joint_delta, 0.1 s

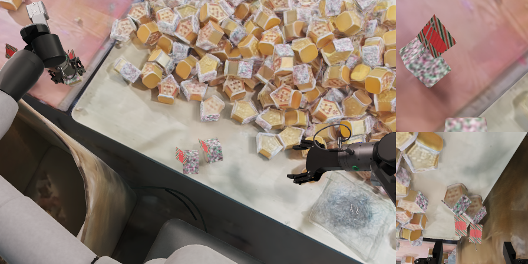R joints 102 42 -117 -90 -126 -14 -55, 411 -51 210, -12 57 -81, -98 -20 0, 65. L joints -68 79 85 -70 -147 40 53, 388 607 109, 14 16 -98, 76 -64 0, 46. Camera 106 55 1101, 28 14 -95, 45 -89 0

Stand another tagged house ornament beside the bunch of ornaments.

R500500500500500500500501 L688481270548486469571455
